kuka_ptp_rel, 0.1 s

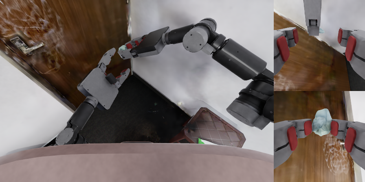R joints -41 105 -140 58 39 -48 -11, 620 71 462, 40 70 -60, -85 52 5, 41. L joints -75 -90 159 -101 83 52 -19, 533 88 470, 93 -30 -22, -35 -50 -79, 106. Torso joints 103. Base. Camera 80 1 976, 48 0 -87, 0 -100 0

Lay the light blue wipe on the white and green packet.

R: GRIP(40.4)
L: PTP_REL {A1 -0.63, A2 -0.01, A3 -0.09, A4 1.01, A5 -0.17, A6 -0.30, A7 -0.69}
